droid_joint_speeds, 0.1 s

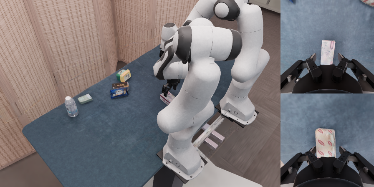R joints 2 23 5 -132 -5 154 73, 520 -179 30, -1 0 -100, -96 29 0, 85. L joints -15 -9 -26 -163 -6 155 -86, 280 22 89, 1 2 -100, 8 -100 -2, 78. Camera -314 776 1078, 52 -45 -73, -65 -76 1

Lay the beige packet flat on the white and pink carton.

[0.01, 0.00, -0.01, 0.00, 0.01, 0.00, -0.01, 0.00, 0.04, 0.03, 0.00, 0.04, -0.01, 0.00, 0.02, 0.08]
